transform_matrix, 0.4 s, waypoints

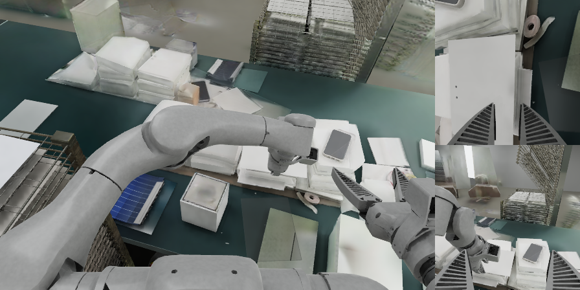R 275 -333 479, 95 0 -33, 0 -100 1, 119. L 530 -226 179, 42 -7 -91, -89 16 -42, 37. Camera -109 -4 982, 67 -3 -74, -1 -100 3
right matrix: 0.326 -0.001 0.945 0.275 0.011 -1.000 -0.005 -0.333 0.945 0.012 -0.326 0.479; gripper: 0.119
left matrix: -0.173 -0.892 0.418 0.530 -0.985 0.158 -0.071 -0.226 -0.002 -0.424 -0.905 0.179; gripper: 0.037

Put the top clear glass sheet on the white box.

left matrix: -0.173 -0.891 0.419 0.530 -0.985 0.158 -0.071 -0.225 -0.003 -0.425 -0.905 0.184; gripper: 0.038
